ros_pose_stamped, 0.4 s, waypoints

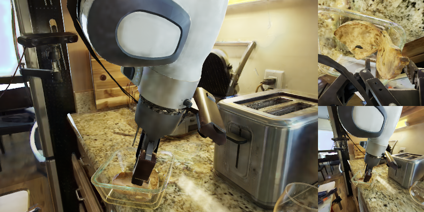R 361 -6 100, -15 33 -93, -53 -82 -20, 55. Camera 217 -352 345, 46 84 -30, 87 -49 -2
pose: {position: {x: 0.3606, y: -0.0060, z: 0.0999}, orientation: {x: -0.947, y: 0.263, z: 0.121, w: 0.142}}
gripper: {position: 0.0555}

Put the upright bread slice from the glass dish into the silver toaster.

pose: {position: {x: 0.3613, y: -0.0041, z: 0.0997}, orientation: {x: -0.947, y: 0.263, z: 0.122, w: 0.142}}
gripper: {position: 0.0112}
